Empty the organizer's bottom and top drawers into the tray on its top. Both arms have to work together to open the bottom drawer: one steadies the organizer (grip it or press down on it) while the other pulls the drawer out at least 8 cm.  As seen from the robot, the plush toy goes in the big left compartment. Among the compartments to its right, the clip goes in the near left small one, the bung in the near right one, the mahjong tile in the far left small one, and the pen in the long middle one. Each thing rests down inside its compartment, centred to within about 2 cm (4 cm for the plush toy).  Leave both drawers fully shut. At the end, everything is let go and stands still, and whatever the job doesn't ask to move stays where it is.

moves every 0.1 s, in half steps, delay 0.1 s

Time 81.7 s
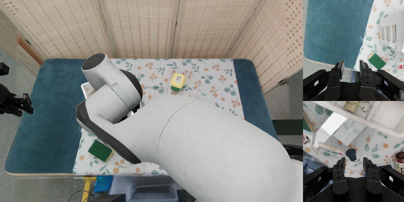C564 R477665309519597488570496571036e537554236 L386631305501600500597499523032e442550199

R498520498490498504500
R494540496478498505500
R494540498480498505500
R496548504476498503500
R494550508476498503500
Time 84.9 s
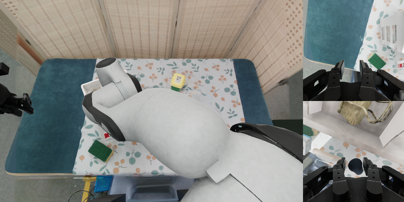C564 R475680308515595471569511571036e528560245 L386631305501600500597499523032e442550199

R504496496
R504496496
R504496498
R504498498
R504498498
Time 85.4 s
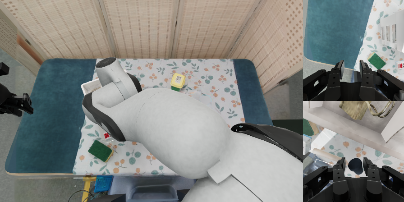C564 R476680308515594471569511571036e528559244 L386631305501600500597499523032e442550199

R504498498
hold
hold
hold
hold
hold
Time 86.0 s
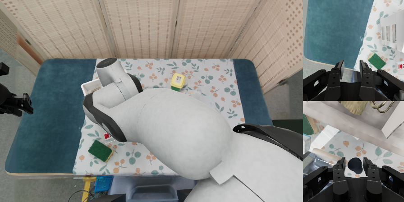C564 R476680307515594470569512571036e528559244 L386631305501600500597499523032e442550199

hold
R498498502502498500464
R498498502500498500464
R496486508502500500467
R493472512502500502472
R491452516502500500472
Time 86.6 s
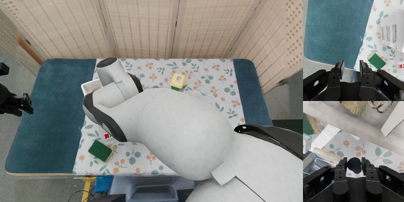C564 R476679308514595471569512571029e529559244 L386631305501600500597499523032e442550199

R491434520502500500472
R493414522504502500490
R495400524508504500490
R499384530516510503490
R500372534526514503490
